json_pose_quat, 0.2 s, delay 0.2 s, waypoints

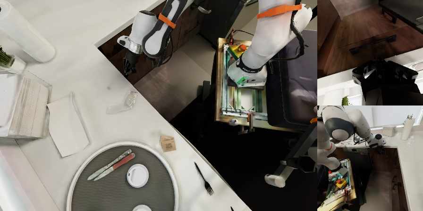R 649 138 -40, 33 50 -80, -59 77 23, 0. Camera 405 522 737, 4 -29 -96, -99 -15 0
{"arm": {"position": [0.649, 0.138, -0.040], "rotation": [0.243, -0.273, 0.909, 0.201], "gripper": 0.000}}

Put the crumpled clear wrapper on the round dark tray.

{"arm": {"position": [0.582, 0.163, 0.061], "rotation": [0.187, -0.450, 0.860, 0.154]}}
